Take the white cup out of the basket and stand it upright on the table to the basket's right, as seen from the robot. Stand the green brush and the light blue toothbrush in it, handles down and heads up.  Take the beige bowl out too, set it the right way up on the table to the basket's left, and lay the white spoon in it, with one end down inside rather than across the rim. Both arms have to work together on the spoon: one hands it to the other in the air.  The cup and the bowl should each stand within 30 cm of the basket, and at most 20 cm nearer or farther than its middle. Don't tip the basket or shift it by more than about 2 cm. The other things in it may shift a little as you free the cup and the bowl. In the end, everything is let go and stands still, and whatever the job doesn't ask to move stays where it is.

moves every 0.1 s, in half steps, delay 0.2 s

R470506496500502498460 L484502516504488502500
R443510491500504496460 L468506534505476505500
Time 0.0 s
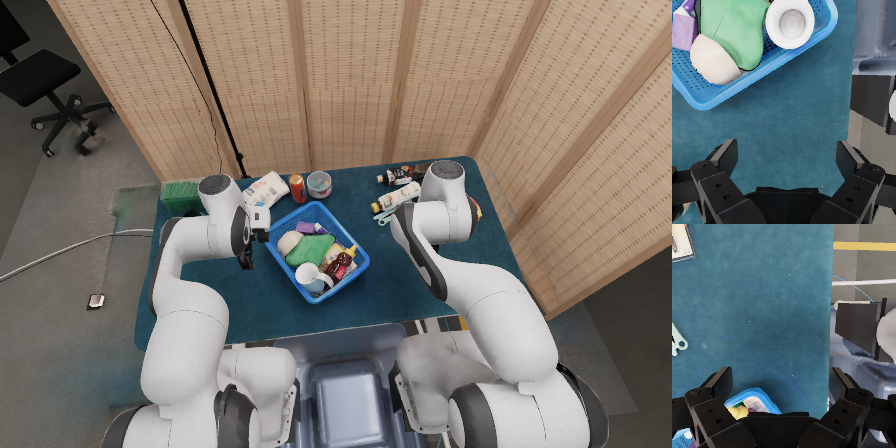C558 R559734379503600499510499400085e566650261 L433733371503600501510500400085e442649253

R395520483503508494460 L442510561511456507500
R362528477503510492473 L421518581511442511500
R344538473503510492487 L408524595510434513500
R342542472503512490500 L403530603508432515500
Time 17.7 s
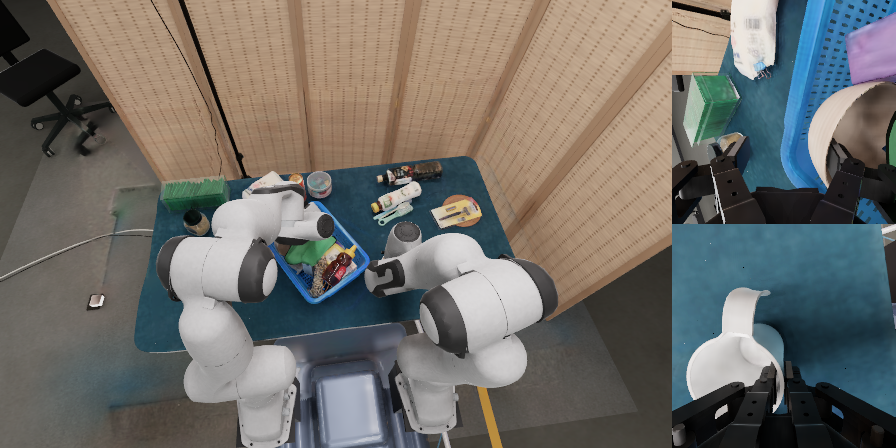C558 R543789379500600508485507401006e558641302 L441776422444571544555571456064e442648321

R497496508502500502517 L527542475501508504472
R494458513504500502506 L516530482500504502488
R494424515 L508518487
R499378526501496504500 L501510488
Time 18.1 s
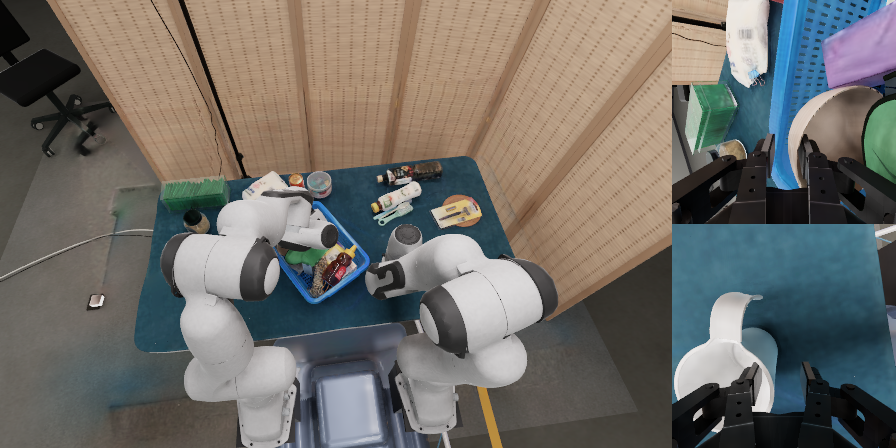C558 R543790377500600507485507401036e558641302 L444779420445569548552573455023e443649322

R502340536501492506500 L501506490
R514364582502478512500 L501506490
R525404622504468519500 L501506490
R534456651501460524500 L501506490
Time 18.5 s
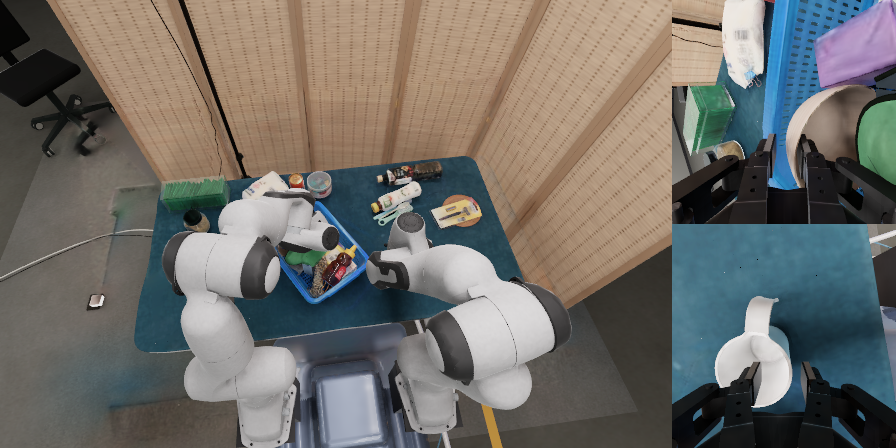C558 R545780380501600507485507401036e560641291 L445781420446568549552573455020e443649323

R537498670495458526500 L501504492
R536522684491456525500 L501504494
R534534694489454523500 L500502496
R531536701489452523500
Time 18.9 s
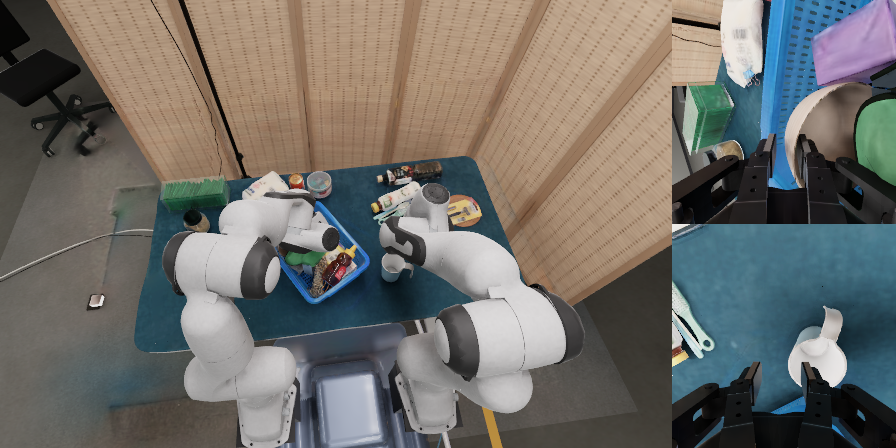C558 R553764401491599513503513401036e564642293 L445781419446568548551573455020e443649323

R529532703491452523500
R531534703495452526500
R533536704497450526500
R528576679499450528500
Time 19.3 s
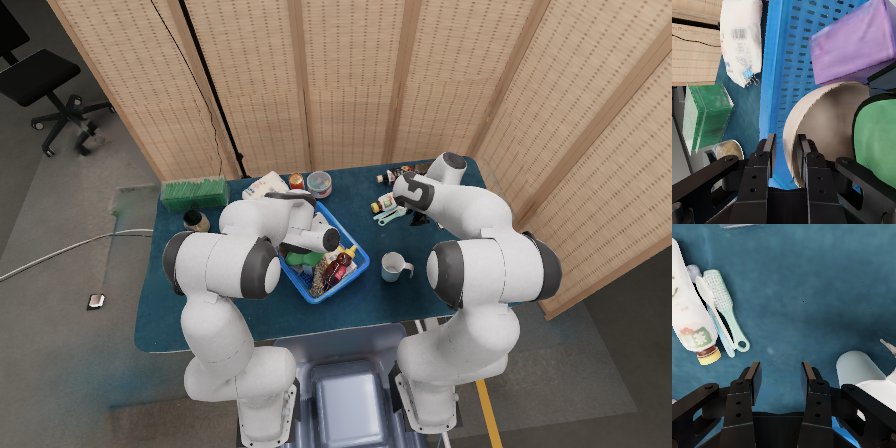C558 R559766422481598507521511403036e565643317 L446782419445568548551573455020e443649323

R521614654499448528500
R501636607499458526500
R479644570499468522500
R467612542500480516500
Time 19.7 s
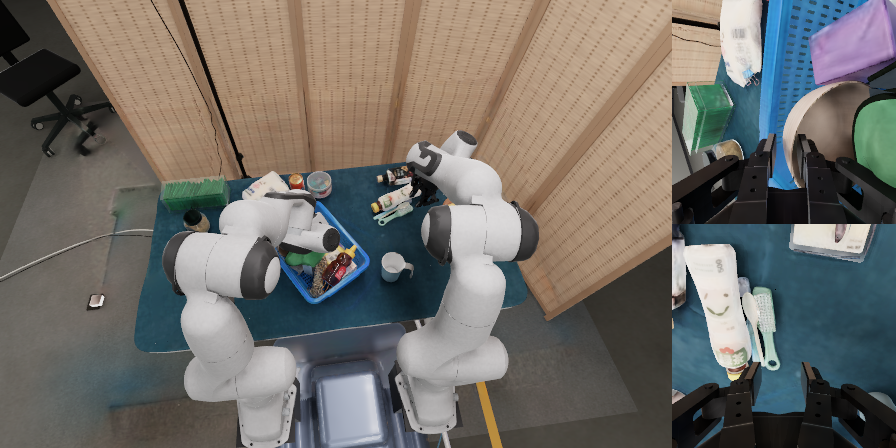C558 R568776448470595500544514411036e568656345 L445782419445568548551573455020e443649323

R461576525501488512500
R465532524505492511500
R473506525507494509500
R479494526507496509500
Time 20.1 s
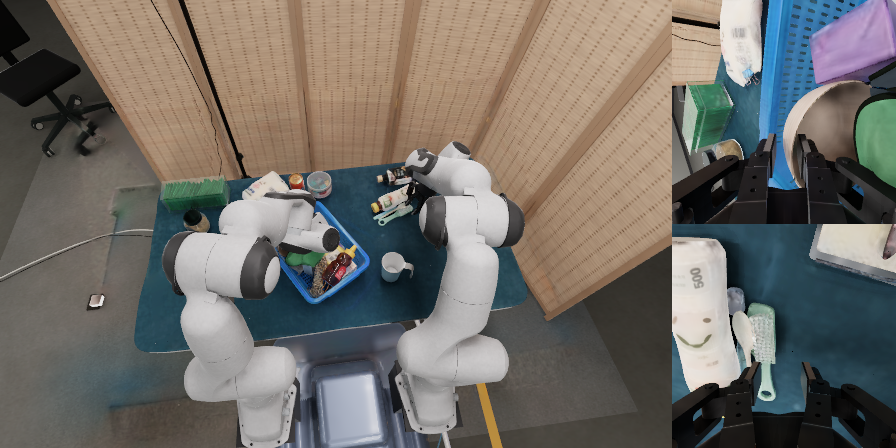C558 R567794451466594494551513415036e570668358 L445782419445568548551573455020e443649323

R483494524507496509500
R483496520505496509500
R484498518505496509500
R486500514503496506500
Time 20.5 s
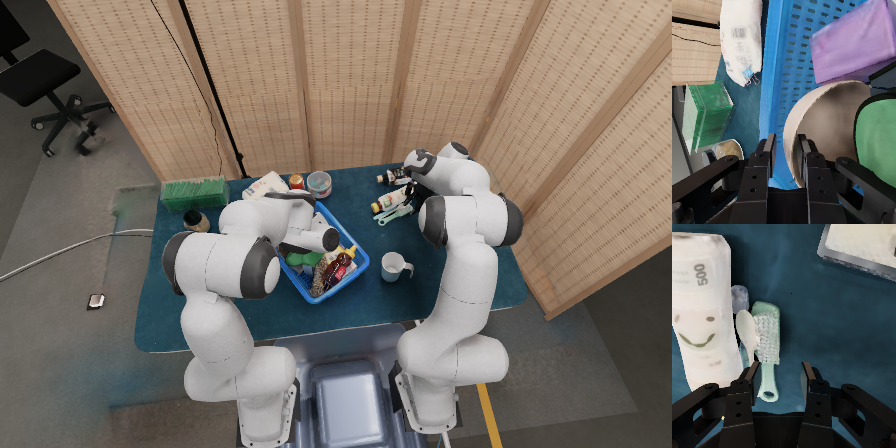C558 R566794452465594494551514415036e570668358 L445782419445568548551573455020e443649323

R489502511
R493506507
R496506503
R498506500
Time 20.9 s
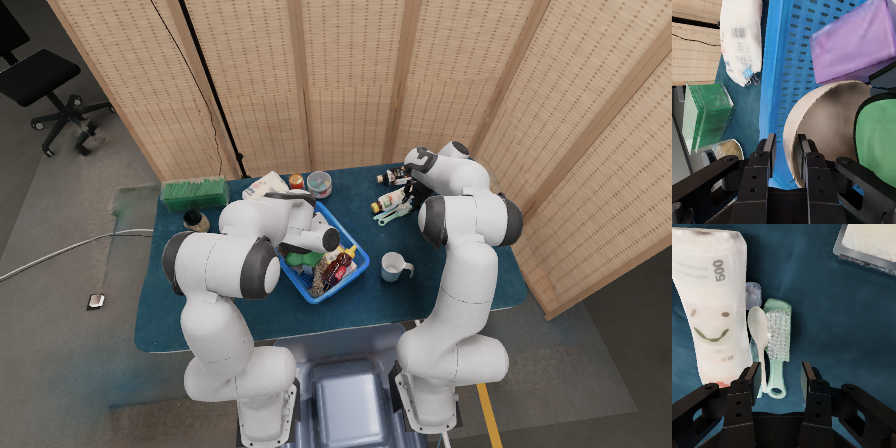C558 R564793454463593496552518416036e570669359 L445782419445568548551573455020e443649323

hold
hold
hold
R500496498
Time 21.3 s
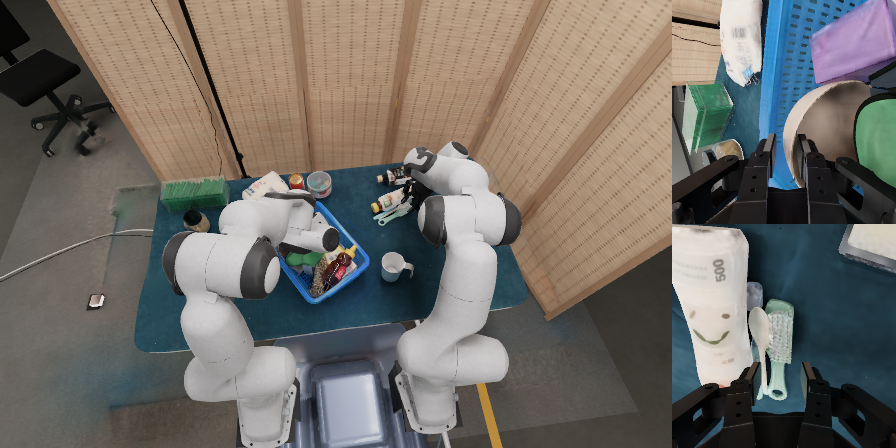C558 R564794454462592495552517417036e570670360 L445782419445568548551573455020e443649323

R502496498
R502496498
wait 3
R499506496 L500500500500502500480
R495514495 L500500500500502500480
R493520495 L500500500500502500482
R489528495 L500500500500500500493
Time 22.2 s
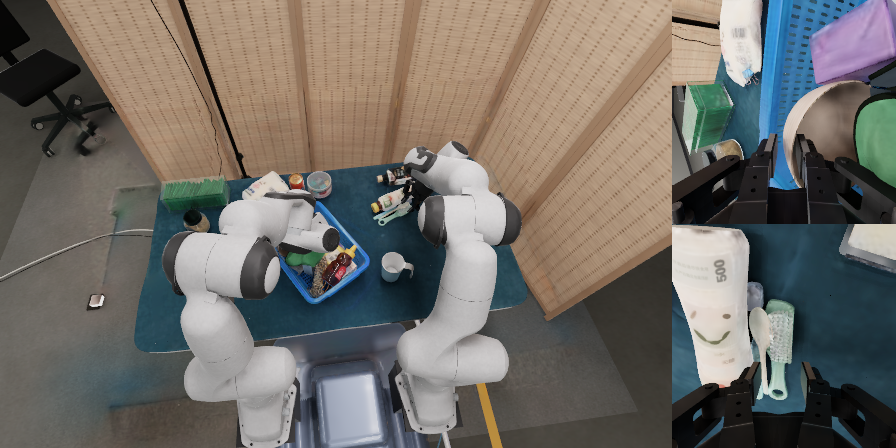C558 R564794454462592495552517417036e570670360 L445782419445568548551573455013e443649323

R489532495 L504500499500502500494
R488534497 L504500499500502500494
R490532499 L502480502509502511494
R492530501 L500460504518500520494
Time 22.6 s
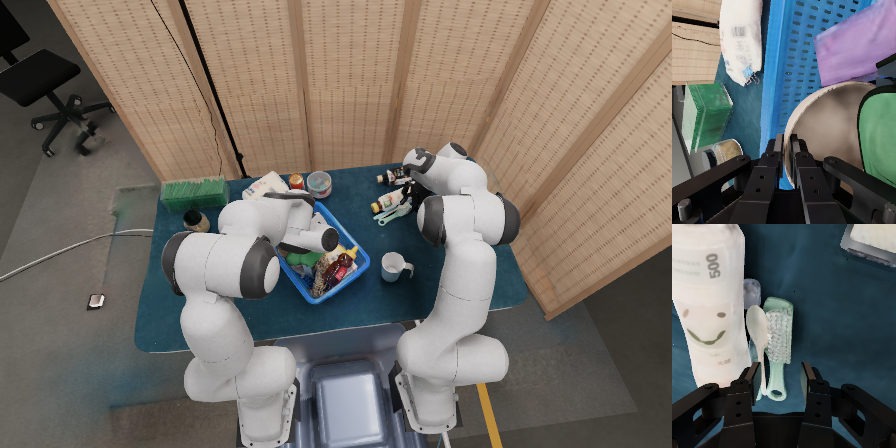C558 R563796454462592494552517417036e570670360 L445782419445569548551573455006e443649323

R492528503 L495436507523500525494
R492526503 L491414511527498528494
R492524503 L480396518522498521494
R492524503 L469382522515498512494
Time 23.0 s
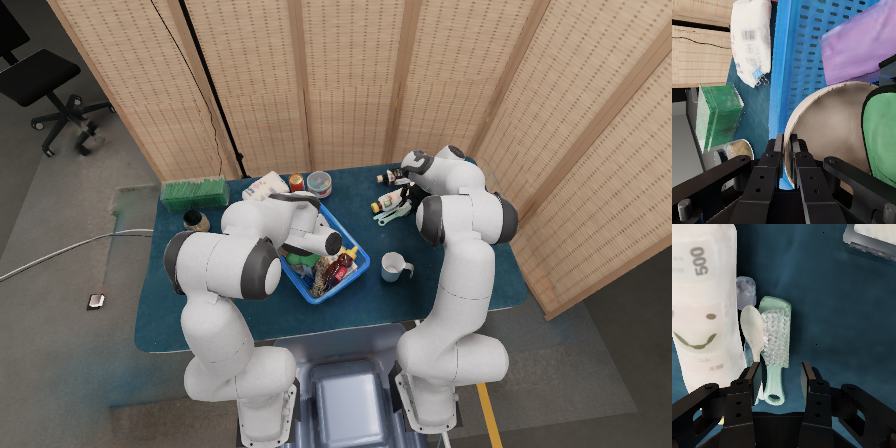C558 R562799453462592494553516416036e570672361 L445779419442562552545578457006e444649322

R494520503 L466394518509498507494
R494520503 L457392519498496498494
R494520503 L450396516486494486494
R493520505 L450404516480494481494
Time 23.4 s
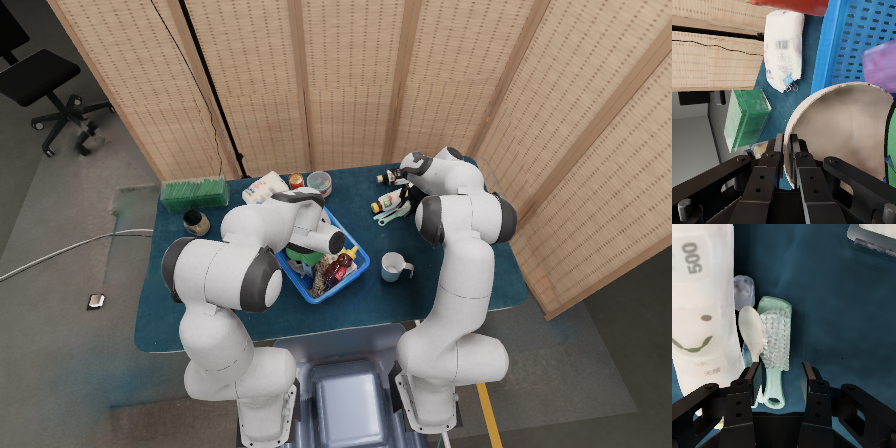C558 R561801453462592494553516416036e569672362 L444767423440556557541583462006e445646316

R491522505 L441414501477496473494
R491524505 L437428484474496469494
R492522503 L435458456470498466494
R494520503 L432482433472498466494
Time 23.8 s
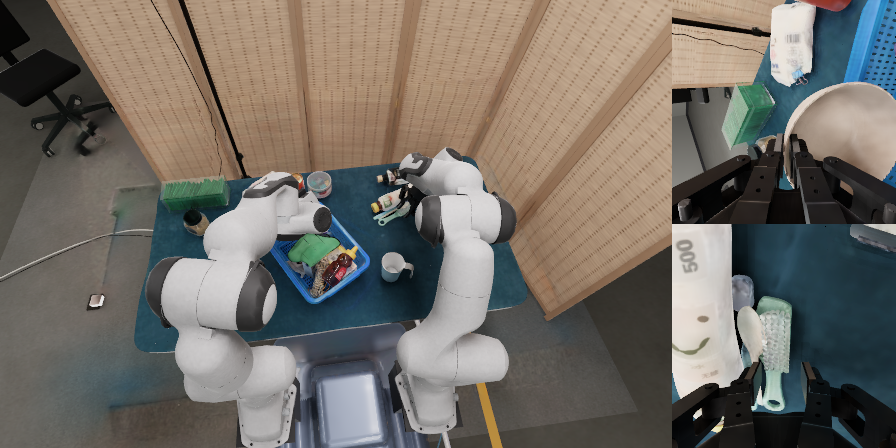C558 R560802453462592494553516416036e569673362 L438756424445567550549574454006e443643306

R496516503 L441498424475498471494
R497512506 L446508415477498473494
R497512506 L451510411477498473494
R497510506 L454508418477498473494
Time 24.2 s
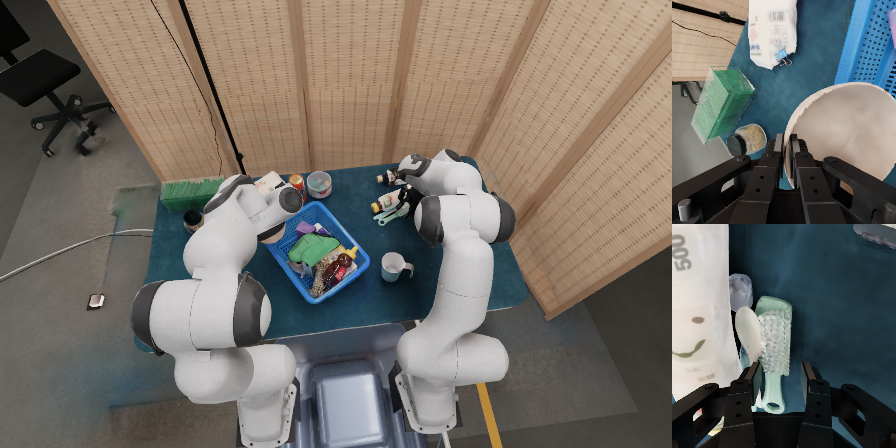C558 R560803453462592493553516416036e569674363 L428753418457582538560558445006e442642297

R496510503 L454506416477500471494
R498508500 L456506416478500469494
R498506498 L462506419480500469494
R498506498 L462508415478500469494
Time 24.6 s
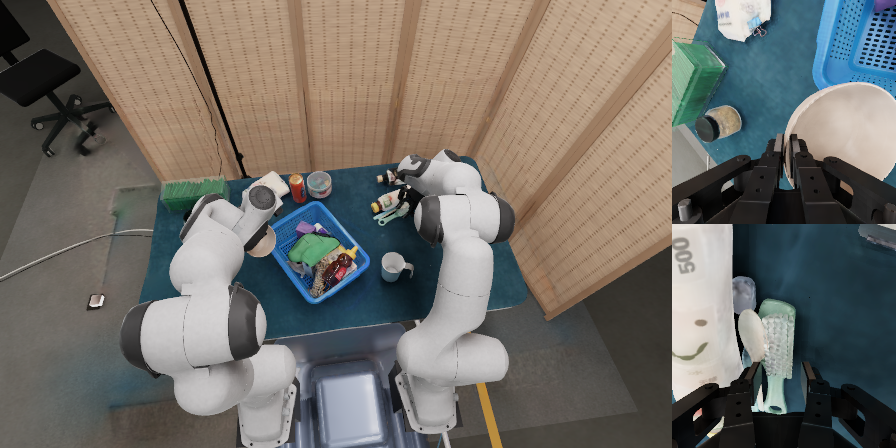C558 R560804453462592495553517417036e569674363 L420756408466590528566544440006e441641290

L465510411476500469494
L470508416476500469494
L470512418474500467494
R502496500 L472516418474500465494
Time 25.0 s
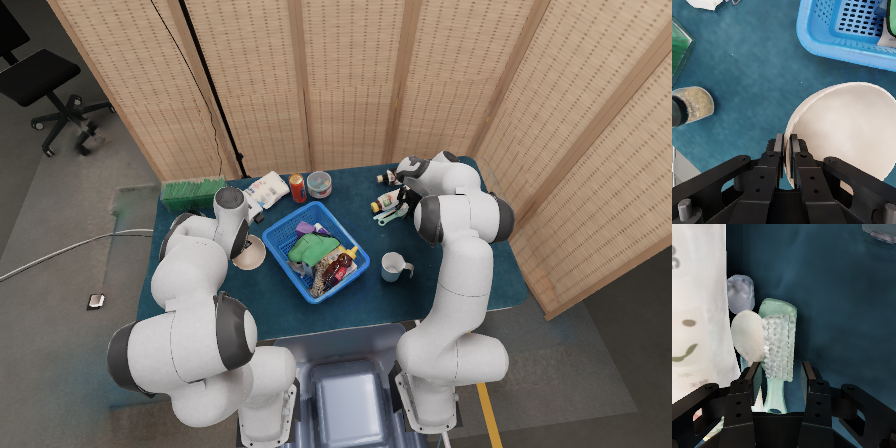C558 R559805453463593495552517417036e569674363 L410759395480597516572526436006e437641284

R502496500 L478516431476502467494
R502496500 L483530439474502463494
R502496500 L488542448471502460494
R502496500 L496536469478500467494
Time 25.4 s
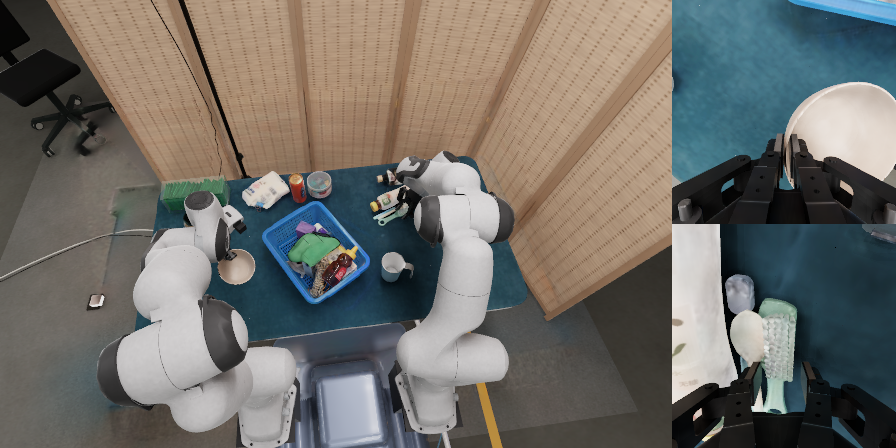C558 R559805453462593495552517417036e569674363 L403762383493600503575507434006e434641282

R502496500 L499554492479500471494
R502496500 L507572509479500473494
L512584514477502473494
L508570517480502479494
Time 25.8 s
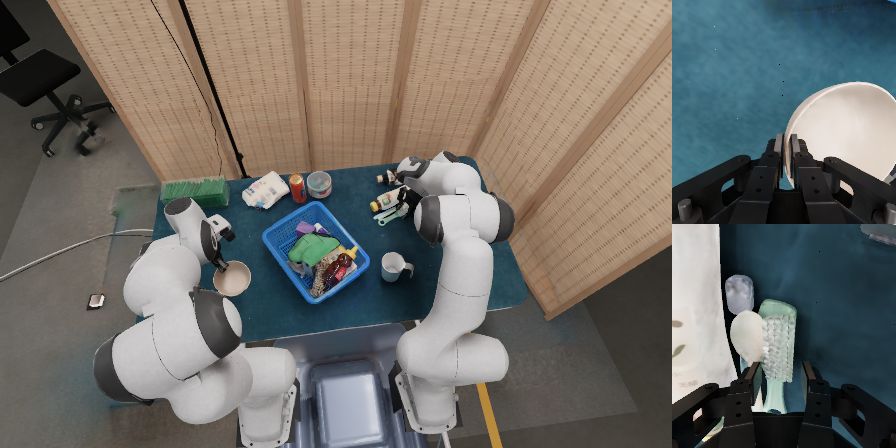C558 R560805453462593495552517417036e569674363 L401769375507600493575490434006e432642286

R498496500 L504564519486502484494
R498496500 L503552521491502489494
R498496500 L505544521495500489494
R498496500 L505538521499500492494
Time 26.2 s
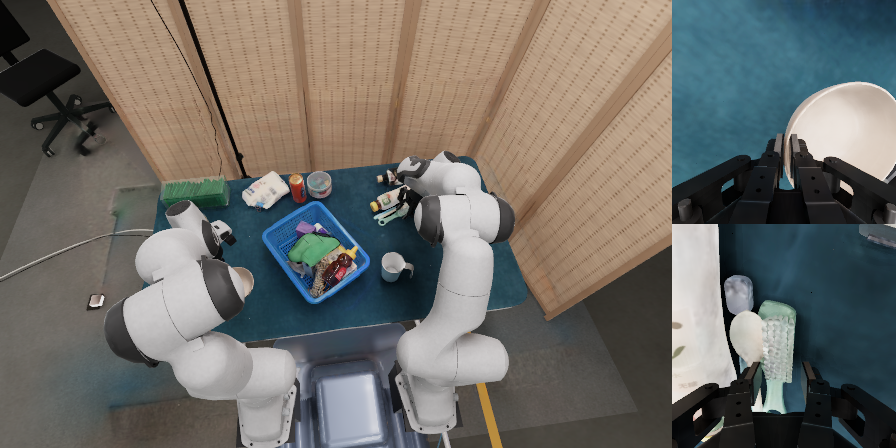C558 R560805453462593496552517416036e569674363 L401780375515598485573479435006e431643300

L506534519501500494494
L506528519501500494494
L506524519501500494494
L508522519503500494494
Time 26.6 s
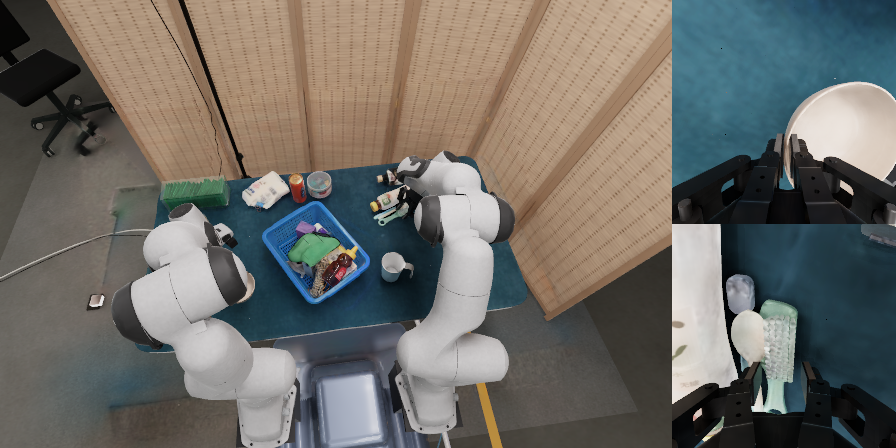C558 R560805453462593496552517417036e569674363 L401785375516597483573477436006e431644307

L505522521503500494494
L507524521503500494494
L508520519501500494494
L508514519501500494494
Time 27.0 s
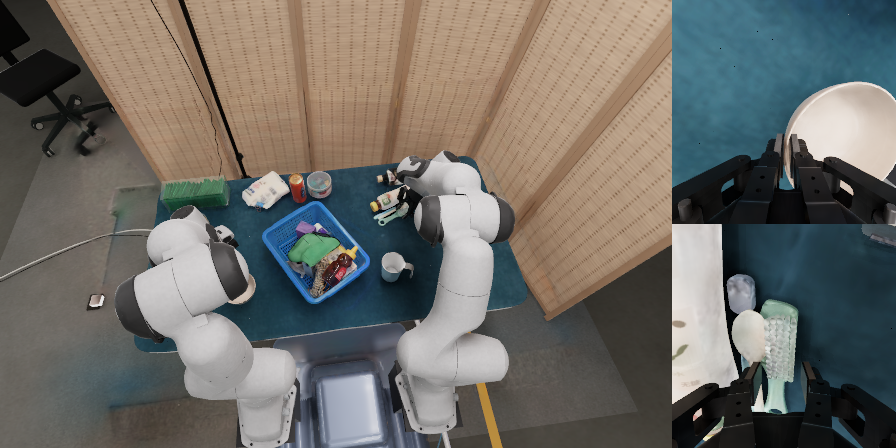C558 R560805454462593496552517417036e569674363 L401788375516597483573477436006e431645310

L508508519501500494494
L507504521503500494494
L507504521503500494494
L507504521503500494494
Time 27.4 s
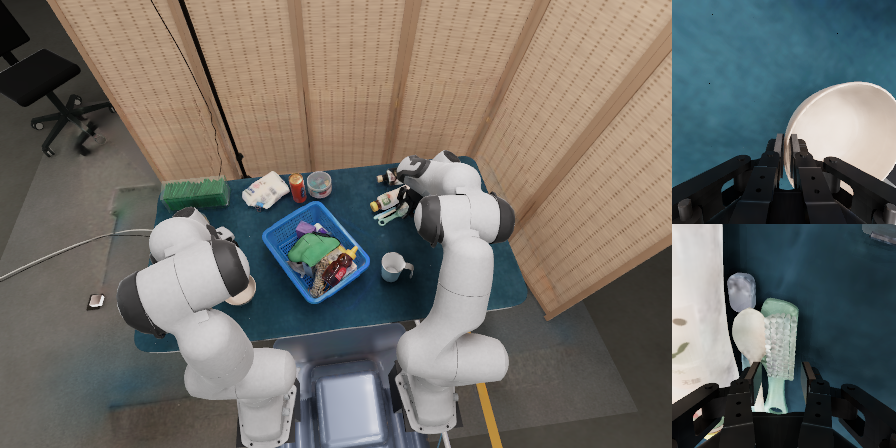C558 R559804453462592495552517417036e569674363 L401790374516597482573476436006e431645312

L506504517
L503504510
L500504504
hold
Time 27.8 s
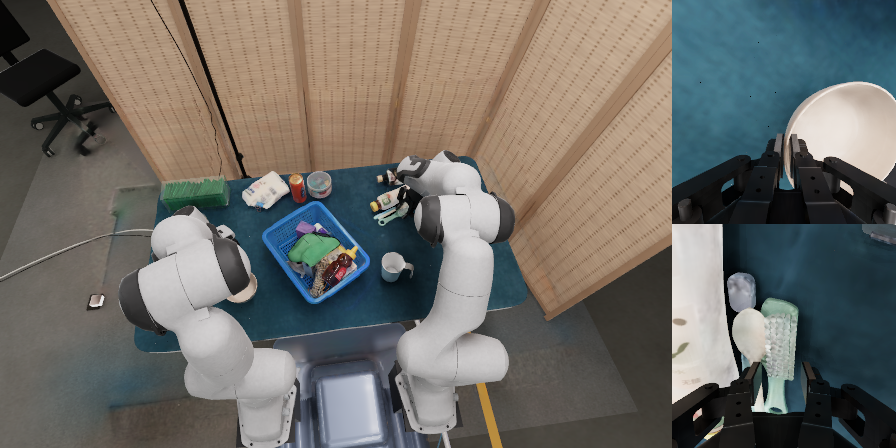C558 R559804453462592495552517417036e569674363 L402790377518597483572476435006e431646313

L499498496
L500496496
L502494496
L504496497
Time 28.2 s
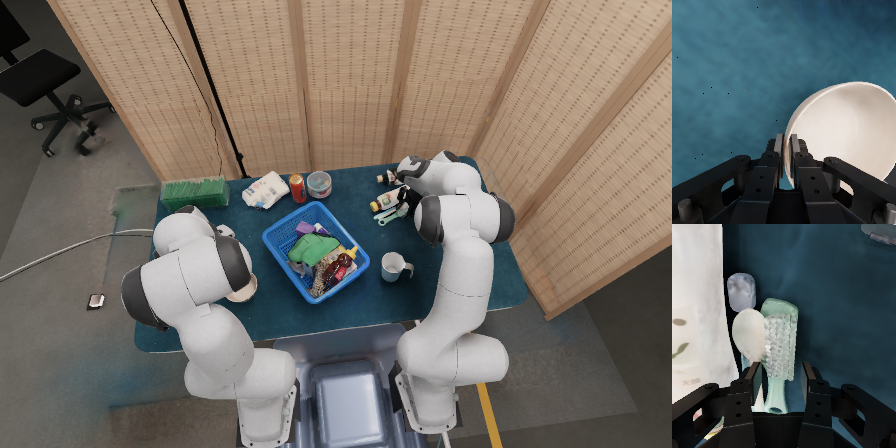C558 R559804453462592495552517417036e569674363 L402791377518597483572475435006e431646315

L504496499
L504496499
L504496499
L504494499
L504494499
L502494500
L502496500
L502496500
hold
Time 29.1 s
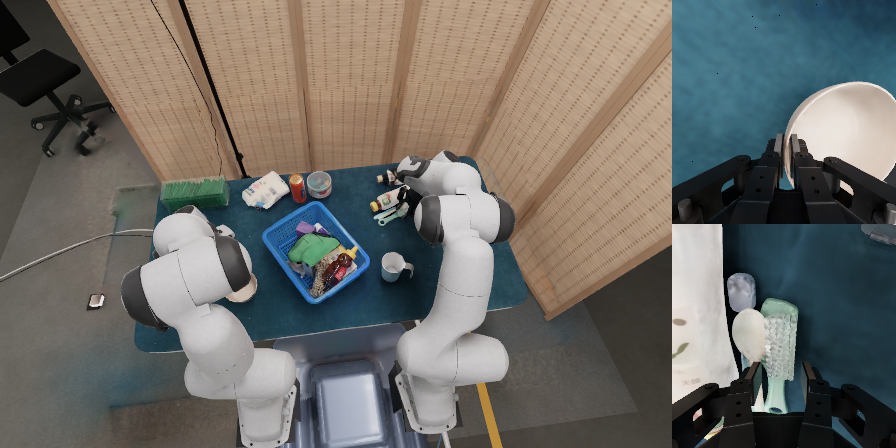C558 R559804453462592495552517417036e569674363 L402791377518597483572475435006e431646314

hold
hold
hold
hold
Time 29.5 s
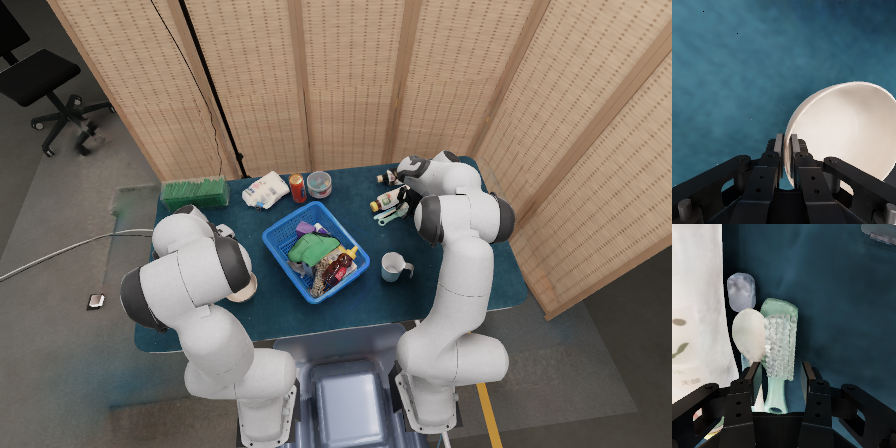C558 R559804453462592495552517417036e569674363 L402790377518597483572475435006e431646314

R500500500500500500464 L500508496
R502500500500500500464 L499516496
R502500500500500500467 L499524496498500502494
R500500500500500500481 L499530496
R500500500500500500482 L496538498498500504494
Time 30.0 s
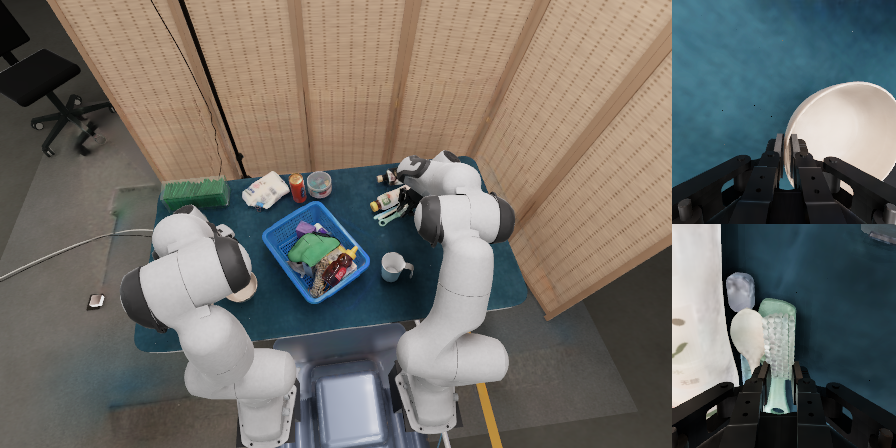C558 R559804453462592495552517417019e569674363 L402790377519597483572475435006e431646314

R500500500500500500482 L496542500
R508486499 L494544501499500506494
R514472498 L494542503499500506494
R522444503 L492540503499500506494
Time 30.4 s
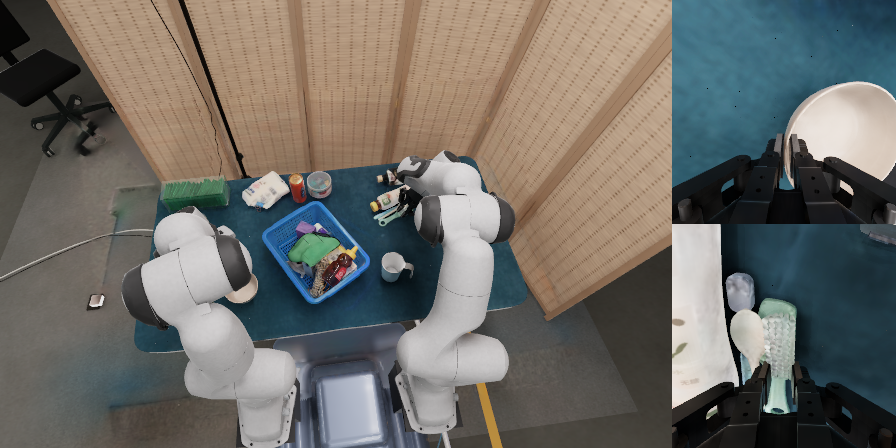C558 R560804453462592495552517417018e569674363 L402792376519597482572474436006e431646315

R525420509 L494536503
R519404506501504490490 L493532505
R512394501502510480490 L493530505
R500408496503512478490 L493528505
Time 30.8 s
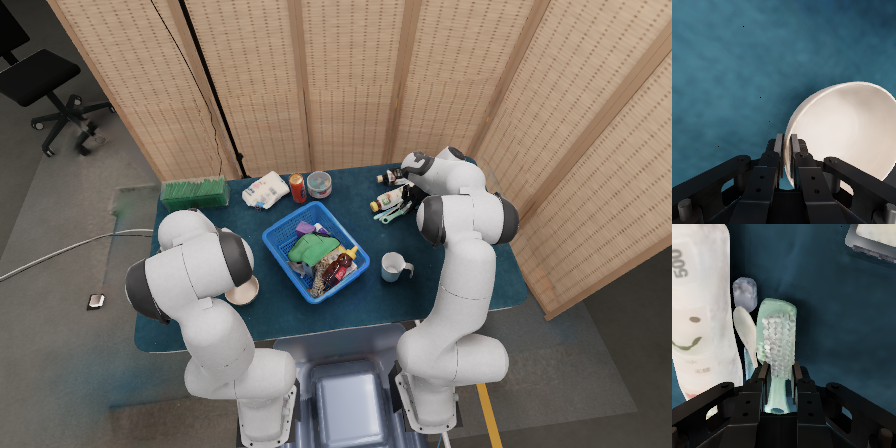C558 R563798454462592495552517417018e570671360 L402795376518597481573474436006e431647318

R488410484501514472490 L493528505
R485414476502516466490 L493528505
R487428478504516466490 L493528505
R485424476506518465490 L491526505
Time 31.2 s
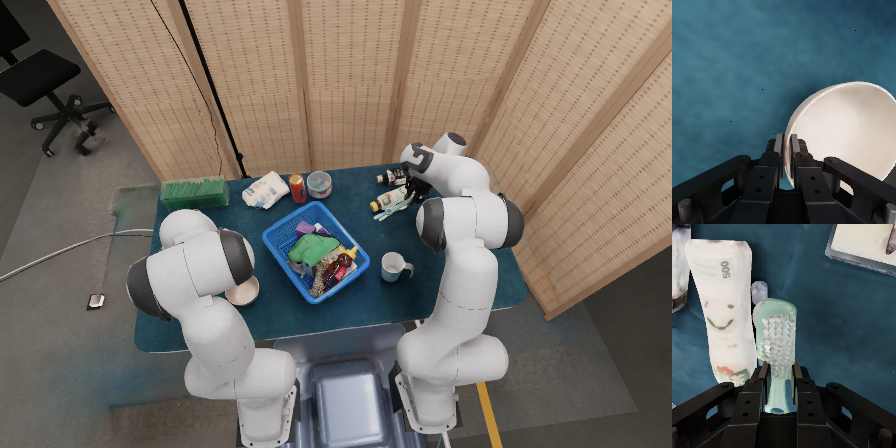C558 R564785454470595498550514414018e568664354 L402796376518597481573474437006e431648319

R487420474509520463490 L491524505
R491434477508516469490 L491522505
R488432468508518465490 L491520507
R487432458509520461490 L491520507
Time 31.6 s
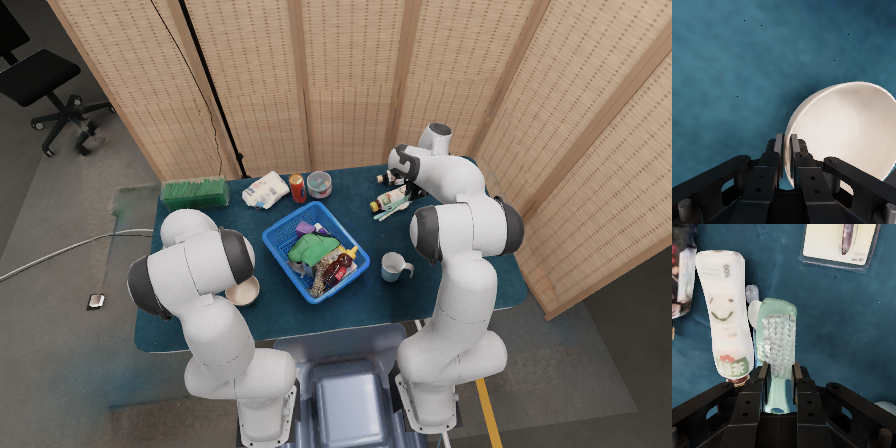C558 R563773451488599499544505410018e562656345 L402797376518597481573474437006e431648320

R488452466508516471490 L493518505
R480454451508516471490 L496514501
R484456438506518465490 L496508501
R484460421507522459490 L498504502
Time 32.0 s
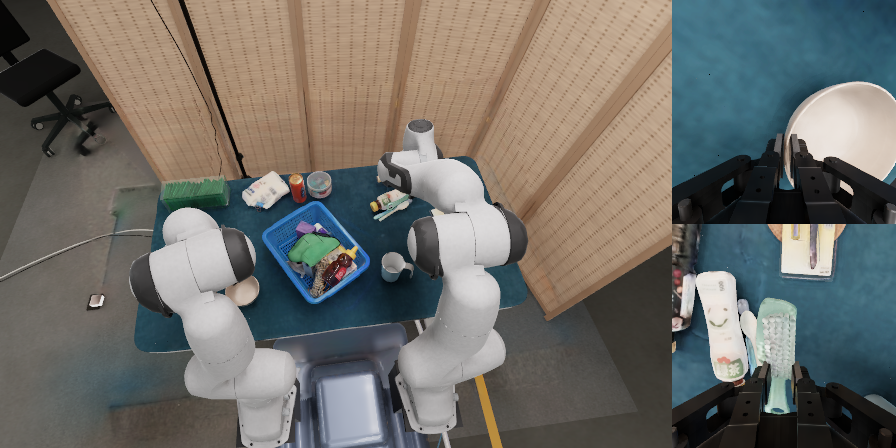C558 R561763446507600502536500407018e559651336 L402798377517597482573476436006e431649321

R475462408507522459490 L498504502
R475472426508516471490 L498504502
R477478423507516473490 L498504502
R484484421508516471490 L498504502
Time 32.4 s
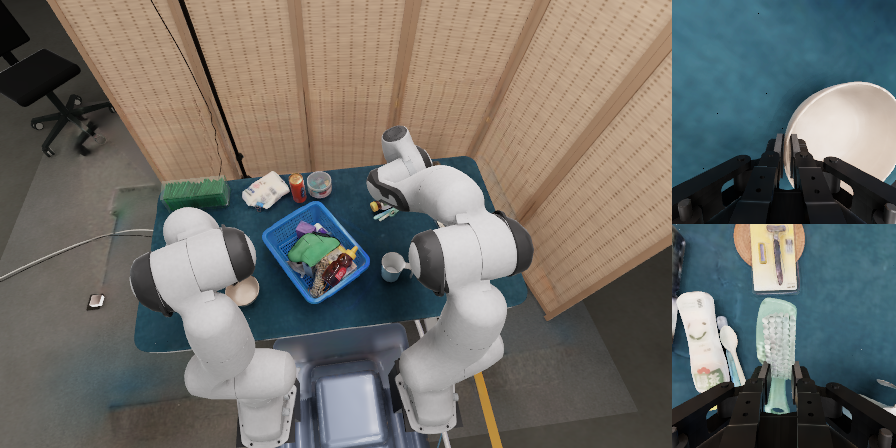C558 R559757435530595502525495403018e558647327 L402799377516597482573476436006e431649322

R485488428505514472490 L498504502
R477488423506514470490 L498504502
R476488418508516467490 L498504502
R477488427508514471490 L498504502
